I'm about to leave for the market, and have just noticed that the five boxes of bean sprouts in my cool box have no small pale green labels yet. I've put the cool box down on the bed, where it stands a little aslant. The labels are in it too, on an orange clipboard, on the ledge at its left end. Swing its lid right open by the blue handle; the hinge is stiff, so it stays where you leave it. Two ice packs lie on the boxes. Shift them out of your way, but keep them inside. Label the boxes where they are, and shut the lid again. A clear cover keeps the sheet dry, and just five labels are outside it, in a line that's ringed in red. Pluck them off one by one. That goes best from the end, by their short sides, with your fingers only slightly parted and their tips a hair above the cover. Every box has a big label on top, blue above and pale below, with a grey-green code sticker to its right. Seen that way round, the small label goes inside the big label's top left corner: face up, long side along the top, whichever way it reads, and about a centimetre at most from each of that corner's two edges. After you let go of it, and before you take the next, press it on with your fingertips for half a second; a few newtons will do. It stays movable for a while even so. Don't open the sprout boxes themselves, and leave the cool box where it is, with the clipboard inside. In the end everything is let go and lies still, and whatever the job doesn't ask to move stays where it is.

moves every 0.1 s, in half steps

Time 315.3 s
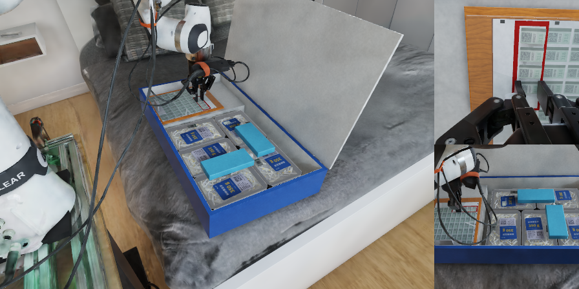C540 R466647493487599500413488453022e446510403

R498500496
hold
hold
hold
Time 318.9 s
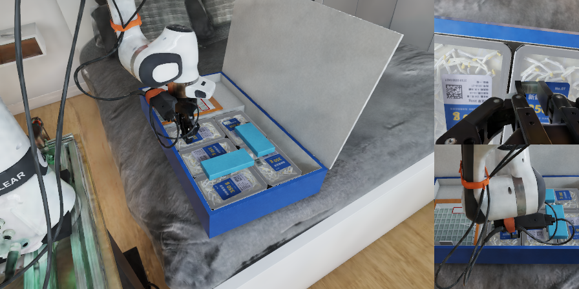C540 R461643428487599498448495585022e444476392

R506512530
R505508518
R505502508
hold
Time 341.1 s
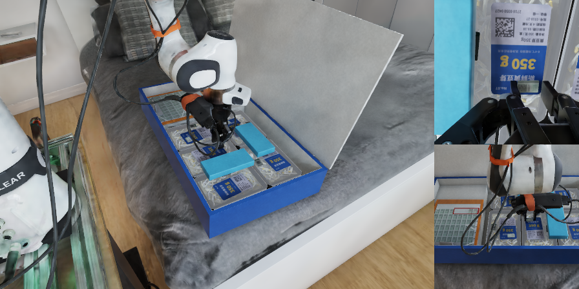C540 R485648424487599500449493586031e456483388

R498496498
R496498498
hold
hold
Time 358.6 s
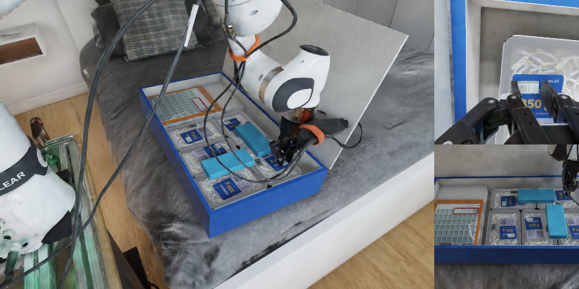C540 R535655405486599500415488449031e481502360

R502500502500502498469
R502500502500500498469
R502502502500500500473
R502504502500500500484
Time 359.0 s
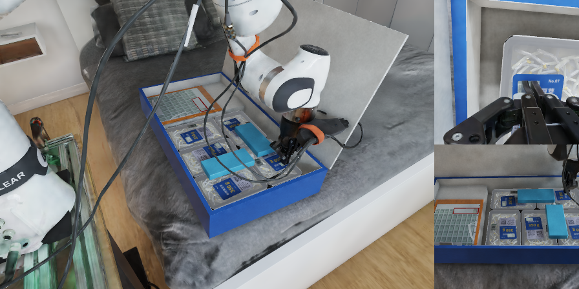C540 R535655405486599500414488450003e481502360

R502506502500500500494
R500508502
R498510500
R496512500
R496514500
R494516498
R494514498
R494514498
R494514498
R494514498
R496512498
R496512500
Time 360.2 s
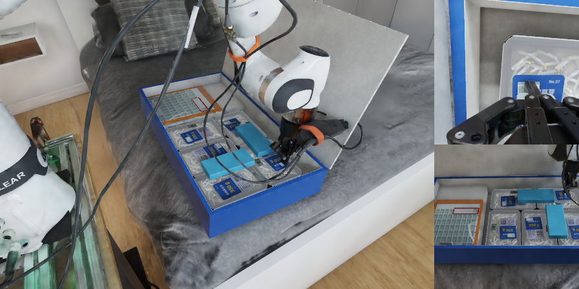C540 R535655405486599500414487450000e481503360

R496510500
R496510500
R496510500
R496510500
R496510500
R496510500
R496510500
R496510500
R496510500
R496504498
R496496496
R498482496
R500470496
R498440502500498498536
R497410508500498498536
R471406536500500500532
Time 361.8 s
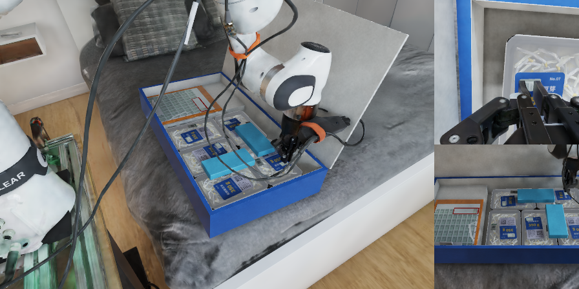C540 R537652406487599501414489451018e481501361

R437412561498500500523
R391430595496500502513
R357448614494502504500
R338460627494504502500
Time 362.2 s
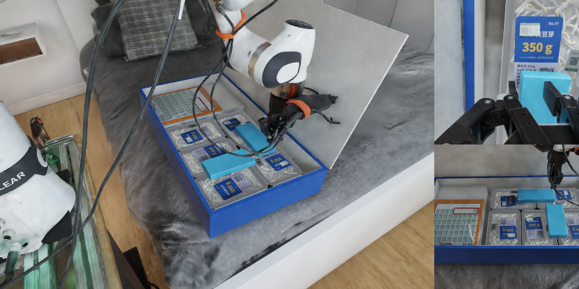C540 R527644422487599501414489450036e476494367

R336462629494506502500
R344462627496506500500
R351462622496506498500
R357462620498506498500
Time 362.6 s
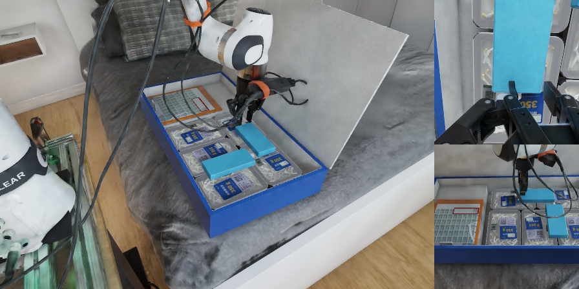C540 R505641445485599500413487452036e468492379

R359462620498508496500
R363464621498508496500
R367466623498508496500
R383472614498506498500
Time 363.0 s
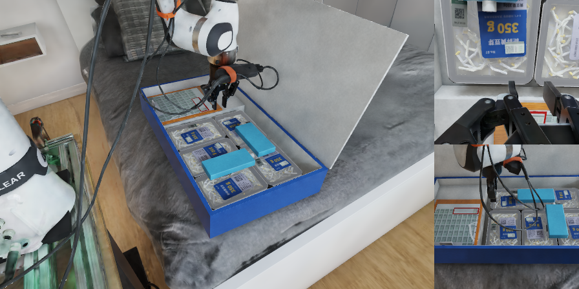C540 R485638466486599501412488454036e459491389

R396480601496506498500
R425512564496506500500
R449542538496504500500
R473554510496504500500
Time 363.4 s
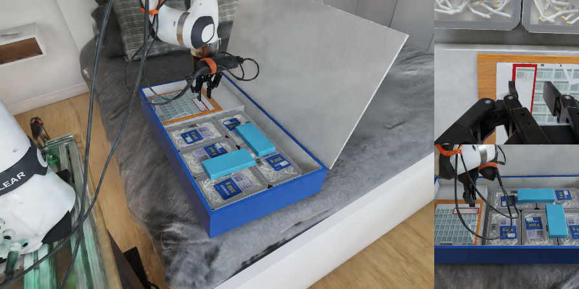C540 R473638478486599501412488454036e452494396

R488556497494504500500
R498538494
R500518496
R498504498
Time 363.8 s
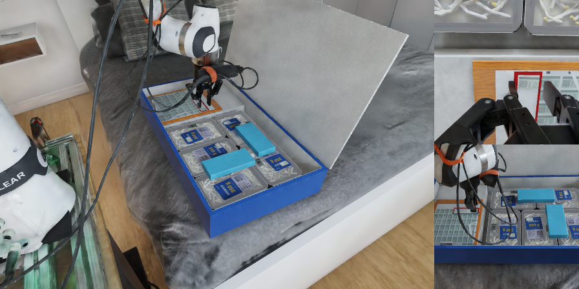C540 R473644478485599501411487455036e453499397

R496496496
R494494494
R493496493
R493496491
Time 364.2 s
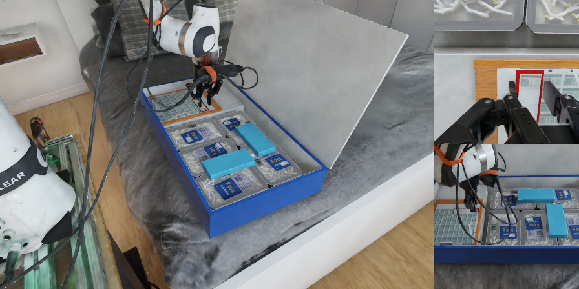C540 R473644478485599501411487456036e452500397

R495496490
R495494492
R497494492
R499492492
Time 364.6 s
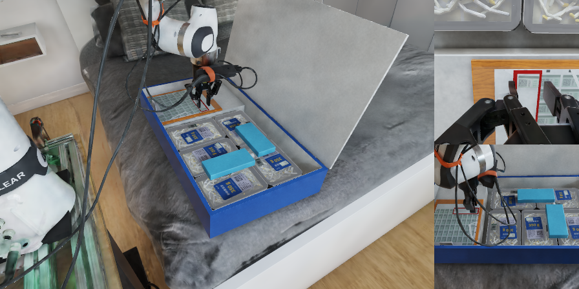C540 R472645478486599499411487456036e451499398

R502492494
R500494494
R498496494
R496498494
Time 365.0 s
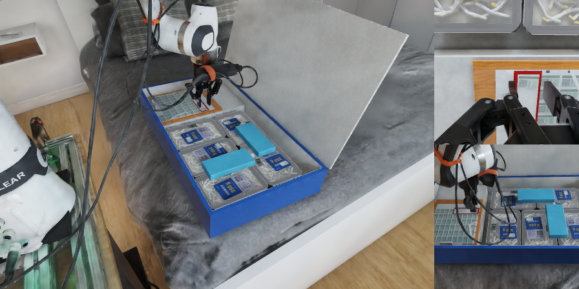C540 R472644478486599499411487456036e451499398

R496500496
hold
hold
hold
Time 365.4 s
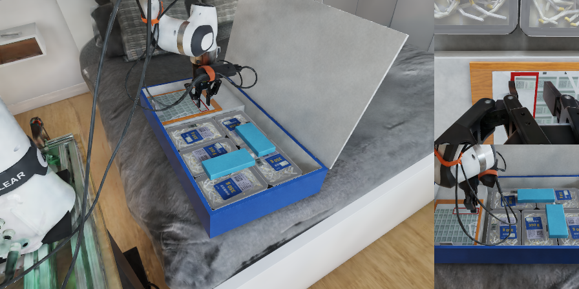C540 R472644477486599498411487456036e451498398

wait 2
R500506504
R500512506502498500500
R500516506
R498522504
R498524504
R498524504
R500524506
R501524508
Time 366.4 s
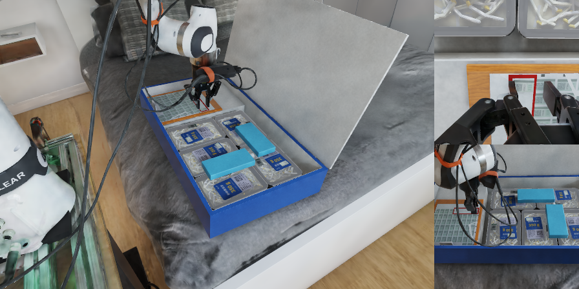C540 R471645476486599498411486456036e451499398

R503522510
R503520510
R503518510
R503518512
R503518512
R503516512
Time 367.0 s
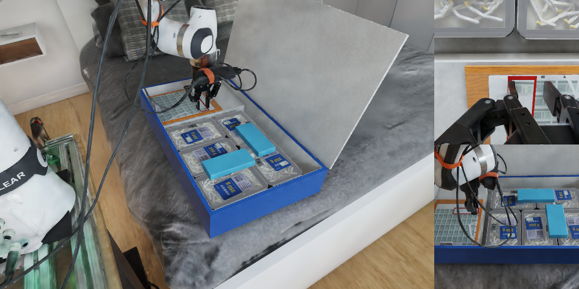C540 R471646476486599498411486456036e451499398

R505514512
R505508510
R505504510
R504500506
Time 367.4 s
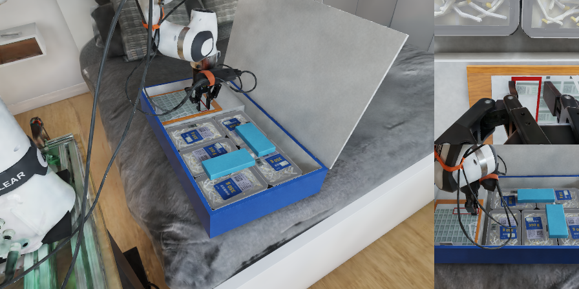C540 R471647477486599499411487456036e452501398

R502498504
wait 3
R500500496
R500500496
R500500496
R500500496
R500500496
R500498496
R500498496
R500498494
R500498494
R502498494
R502498494
R500498494
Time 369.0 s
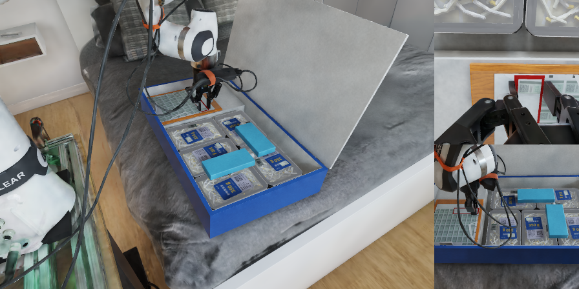C540 R472647478486599499412488455036e451501398

R500498494500500500476
R500498496500500500476
R500498496500500500480
R500498496500500500490
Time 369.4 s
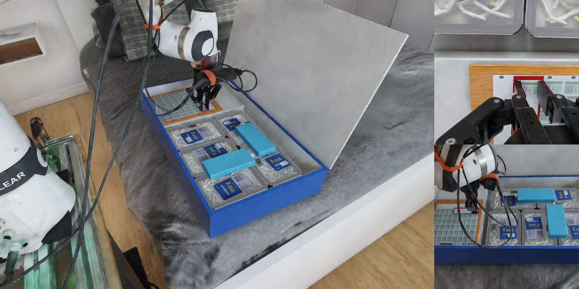C540 R472647477486599499412488455022e451501398

R500498496500500500490
R500498496500500500490
R498498496
R498498496
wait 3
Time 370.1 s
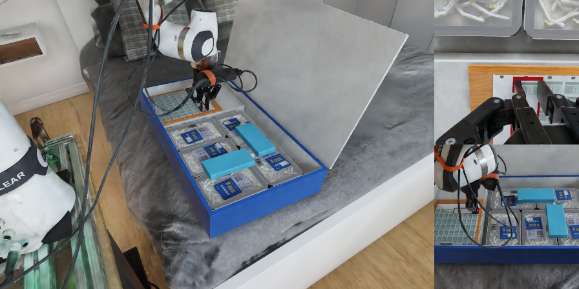C540 R472647477486599499412487455022e452501398

hold
R498486500
R498474500
R502446494502504500490
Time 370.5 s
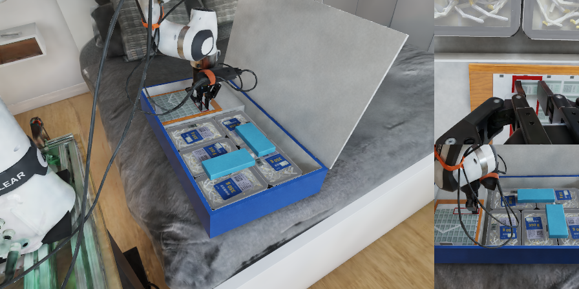C540 R472646477486599499412487455022e452499398

R507422489500506500490
R513428457498520500490
R516440426496534500490
R518464378494554502490
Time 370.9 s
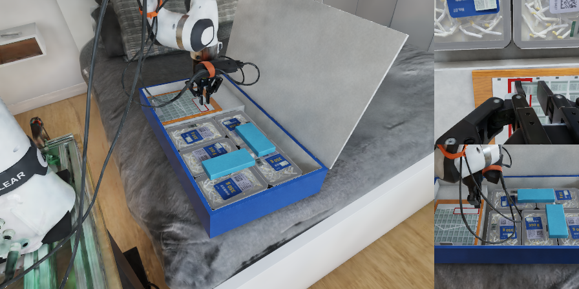C540 R474638471487599498408487462022e452490394

R522482346494568500490
R526492323494578500490
R525492313492582499490
R525488315492584499490
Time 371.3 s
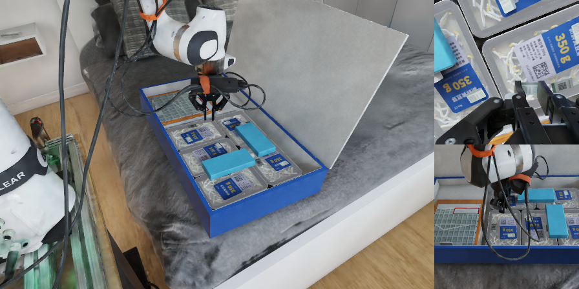C540 R479639444486599498401486498022e455481387

R526486319492584499490
R526484325492584499490
R531484329494584496490
R533486331494584496490
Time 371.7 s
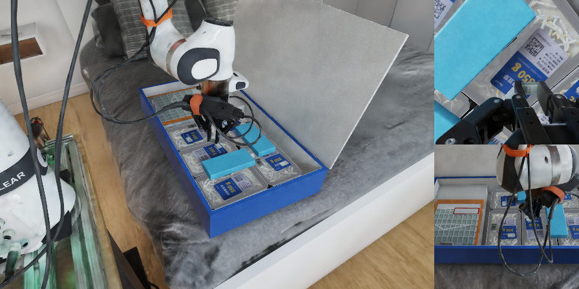C540 R483639415485599498408487538022e458473378

R535488331492584497490
R537490337492582497490
R540490342492580497490
R538498367494570494490
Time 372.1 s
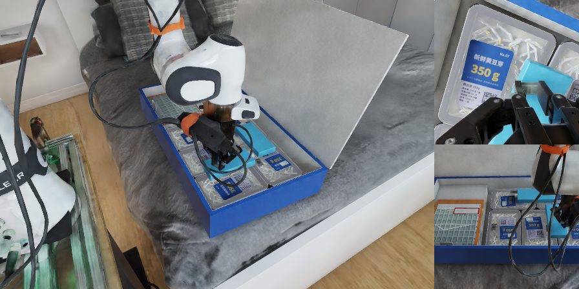C540 R487639387485599498430491571022e463470368

R533506387496562494490
R525530432498544494490
R518552469500530496490
R514558499502518496490
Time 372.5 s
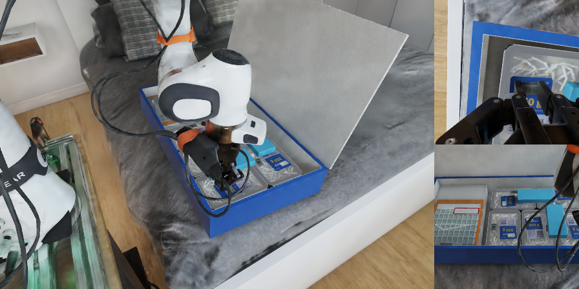C540 R488640372485599498445493583022e467471361

R511560517502512496490
R516552525504510496490
R522542528504508496490
R528532528504508498490
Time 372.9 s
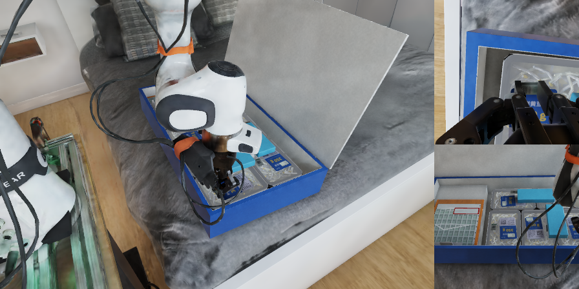C540 R486645372485599498446494584022e470475362

R530524526504508498490
R532520524504508498490
R528520524504506498490
R526520522504506498490
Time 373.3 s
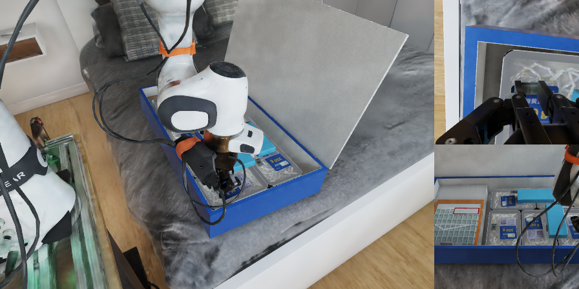C540 R487646373486599499447494585022e470476362

R522518520502506498490
R517516515
R511510507
R504504504
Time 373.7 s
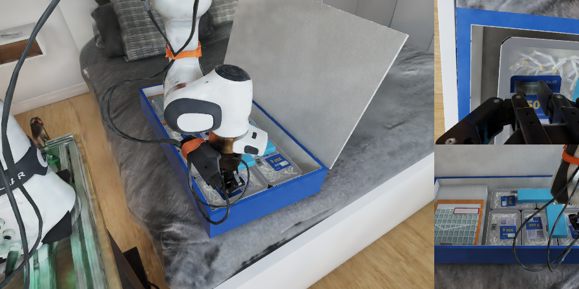C540 R490648375486599500449493586022e471478363

hold
R498494498
R498494498
R498494498
R498494498
R498494498
R498494498
R498494498
R498494498
R498494498500498500514
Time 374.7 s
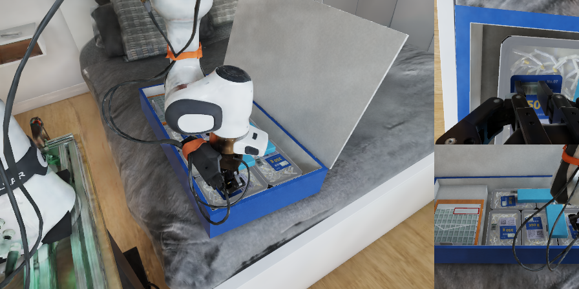C540 R490649375486599500449493586022e472479363

R498494498500498500509
R498494498500498500508
R498494498
R498496498
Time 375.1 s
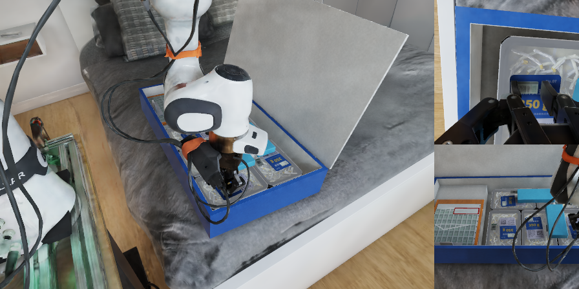C540 R490648375486599500449493586031e471478363

hold
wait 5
R502496500
R504492500
R506492502
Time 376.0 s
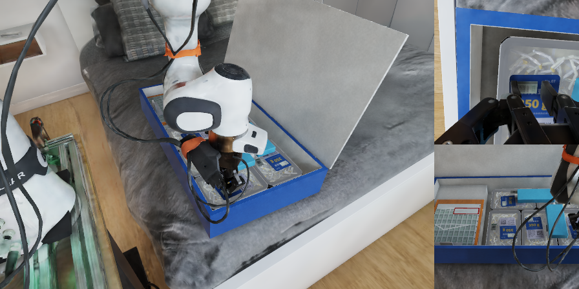C540 R490648375487599500449493586031e471478363

R506492502
R506494500500500500469
R504496500500500502469
R502502500500500502473
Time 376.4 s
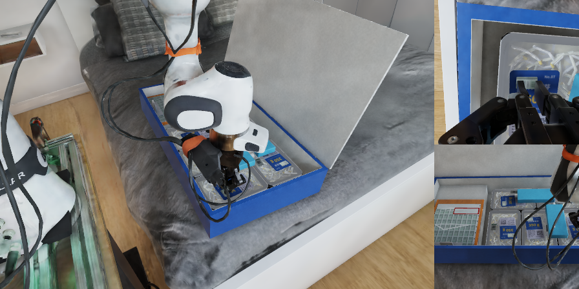C540 R491647376487599500449493586011e471477363

R502504500500500502484
R500508498500500502494
R498510498
R498512498
R496514496
R494516496
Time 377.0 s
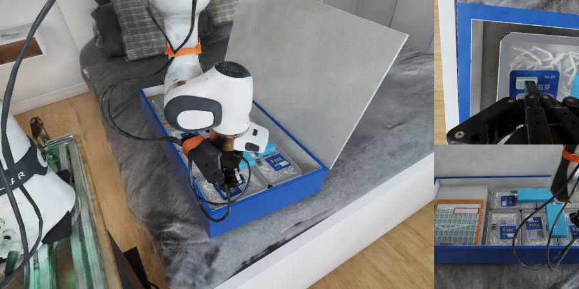C540 R491647376487599500449493586000e471477363

R492518497
R492520497
R494522496
R494524496
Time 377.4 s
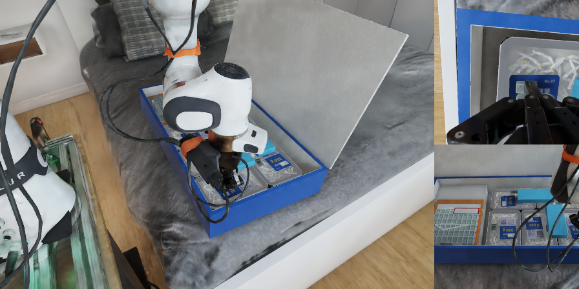C540 R489647375486599500449493586000e471477363

R496524498
R498522498
R500520500
R502518502
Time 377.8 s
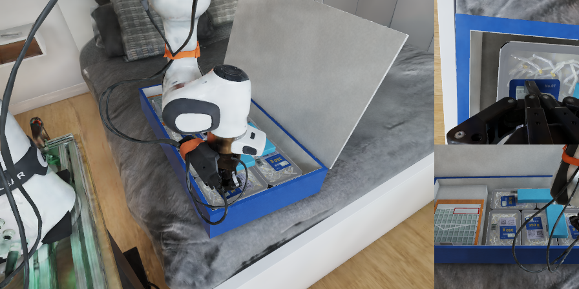C540 R489648375486599499449493586000e471478363

R504516502
R504516502
R502516502
R502512504
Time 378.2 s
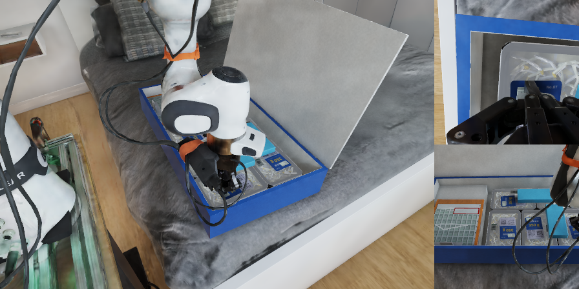C540 R489649374487599499449494586000e472479363

R504510504
R504510504
R504510504
R504510504
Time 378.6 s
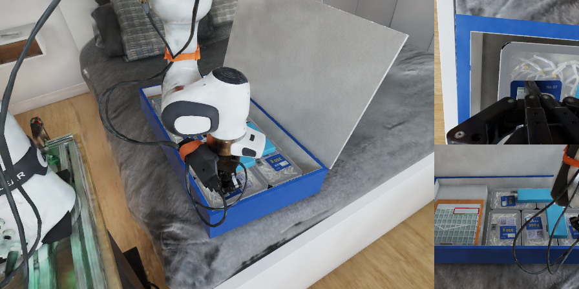C540 R488649374486599500449493586000e472479362

R504510504
R504508504
R504508504
R504508504
R504508504
R504508504
R500502502
R494496498
R496484498
R498470498
R502434498
R508396499
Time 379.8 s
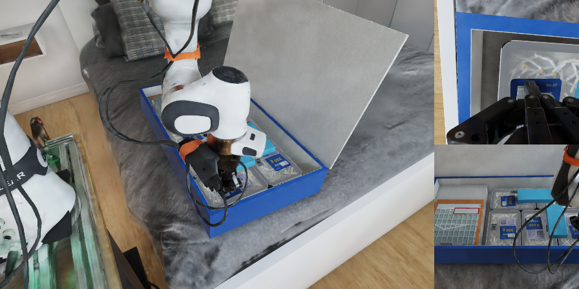C540 R490648375487599501449493586000e471477362

R511348517500498498500
R509310533502500498500
R503290558502500494500
R494284577503502492500
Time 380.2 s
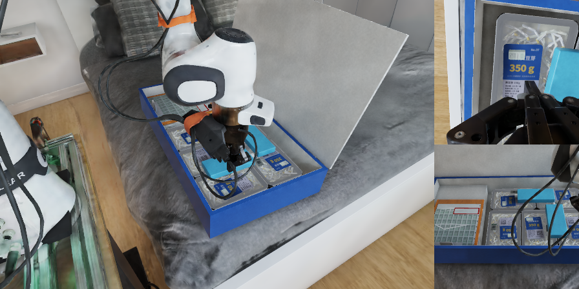C540 R496628381492600503447493585000e460463360

R484298581503504492500
R478314578503506492500
R475346558504506496500
R473370542502508498500
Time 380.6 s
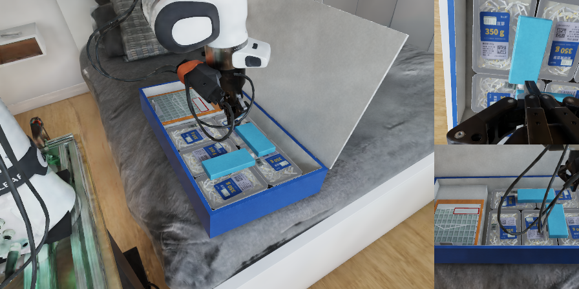C540 R499605395499600506446494584000e443448358

R474404522500508500500
R473430510500508502500
R472454500498506502500
R469470494498506504500
